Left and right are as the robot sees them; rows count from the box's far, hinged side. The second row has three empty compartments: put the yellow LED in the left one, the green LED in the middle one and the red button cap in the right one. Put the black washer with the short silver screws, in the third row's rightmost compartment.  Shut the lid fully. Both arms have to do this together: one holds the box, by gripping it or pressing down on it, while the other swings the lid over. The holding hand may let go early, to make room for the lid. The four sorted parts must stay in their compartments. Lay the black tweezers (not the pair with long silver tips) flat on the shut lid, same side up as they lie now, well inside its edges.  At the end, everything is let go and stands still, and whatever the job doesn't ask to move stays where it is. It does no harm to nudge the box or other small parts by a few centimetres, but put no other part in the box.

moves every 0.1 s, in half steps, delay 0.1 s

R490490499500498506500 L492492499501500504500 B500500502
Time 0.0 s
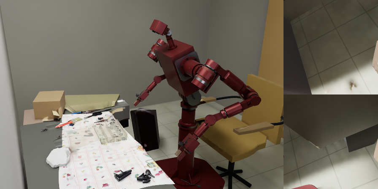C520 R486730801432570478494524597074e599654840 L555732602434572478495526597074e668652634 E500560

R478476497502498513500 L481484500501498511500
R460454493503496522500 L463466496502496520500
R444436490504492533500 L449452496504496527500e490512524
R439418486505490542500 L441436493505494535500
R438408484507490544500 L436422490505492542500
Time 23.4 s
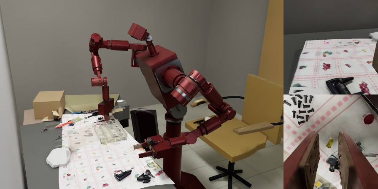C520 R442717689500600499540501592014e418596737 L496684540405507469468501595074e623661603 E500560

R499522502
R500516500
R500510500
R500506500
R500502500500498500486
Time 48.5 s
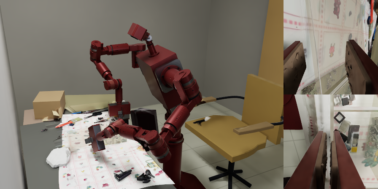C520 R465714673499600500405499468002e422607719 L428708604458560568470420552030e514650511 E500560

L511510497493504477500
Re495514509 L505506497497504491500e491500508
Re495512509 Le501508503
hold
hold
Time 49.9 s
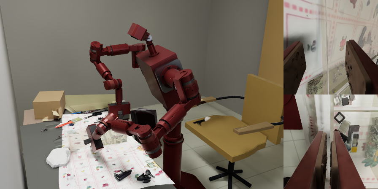C520 R465714673499600500405499468002e422609720 L428712608466566567463425556030e506647515 E500560

Re496512507 L488506530499502502500
Re495514509 L491500522498506506500
L491488510497512516500
L489478501494520523500
L490468499494526532500
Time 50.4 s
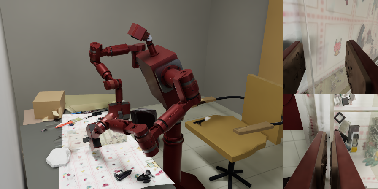C520 R465714673499600500405499469002e422611720 L425711613466565568477424561030e504648518 E500560

L492462499493532540500e515514492
L497458501491530541500e520516492
L506458502491530541500
Re497514509 L509458503490530543500
Re497516509 L514460502489528541500
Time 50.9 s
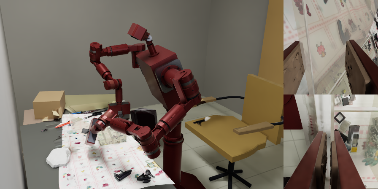C520 R465714673499600500405499468002e422611721 L425700613462556574528431567030e508649516 E500560

L520462504486530542500
L523464506486528544500
L528468505484528543500
L532472506482528541500e523510487
L534476507482526541500e525514489
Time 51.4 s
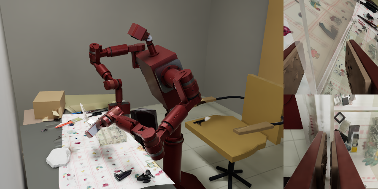C520 R465714673499600500405499468002e421613721 L432689615461551577570462561030e513649511 E500560

L537480508482526542500
L534484507482526542500
L530488506482526541500
R500500500500500500523e498512508 L524492504485522533500
R500498500500500500523e498512508 L518496502487516525500
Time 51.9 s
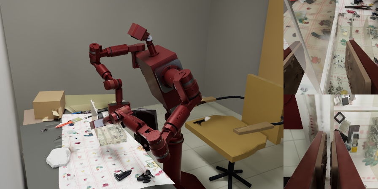C520 R465714673499600500405499468018e421612722 L440686617461549578590503544030e518651508 E500560

R500486500501500498506 L514496502491512522500e515516501
R498474499 L514496502491512520500e516518501
R497464510500504500500 L515498505491512520500
R494460519499508502500 L515500505491512520500
R486472544500514500500 L515500505491512520500
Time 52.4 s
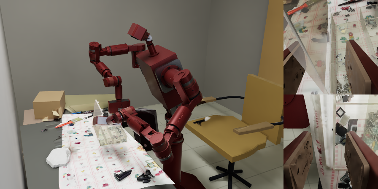C520 R465707675500600500405500470025e420610727 L444685618460548578592526531030e521653507 E500560

R481486565500522500500 L515498505491512520500
R476490585500528500500 L515500505491512520500
R472488596500530500500 L515502505491512520500e514518502
R463490578500546500500e492464588 L520504509487516525500e517522506
R458494556499558502500e498466575 L527506513486518531500
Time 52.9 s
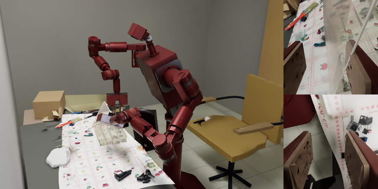C520 R459703696501600500400501501025e416603745 L449685619460547579586548516030e524655507 E500560

R458496532499560502500 L533512515484522537500
R459498516500560500500 L537520516480526542500
R453500508500568500500 L537526514479524544500
R451500503500574500500 L539530515479524544500e532530506
R446500497500574500500e503490518 L539536515480524542500
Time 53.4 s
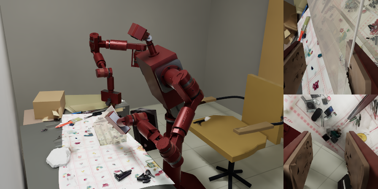C520 R447703701500600500421500561025e416600758 L459690624459546579560579486030e529659507 E500560

R441502493500576500500e503490511 L538540513482524541500
R437508488502566501500 L528538509484520535500
R434514483502554501500 L521534507486516529500
R456534488500536500500 L517530506487514525500
R477552494500520500500 L516528503489512522500
